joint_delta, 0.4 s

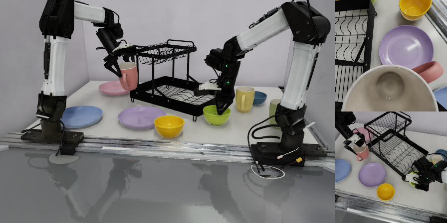R joints 48 85 53 -47 -1 -41, 187 -186 85, 12 15 -98, -99 1 -12, 36. L joints -18 106 95 -78 35 104, 301 200 193, -16 -54 -83, -85 50 -15, 81. Camera -853 -112 498, 92 11 -38, 12 -99 0

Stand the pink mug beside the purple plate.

R500500500500500500499 L583623546439511560460
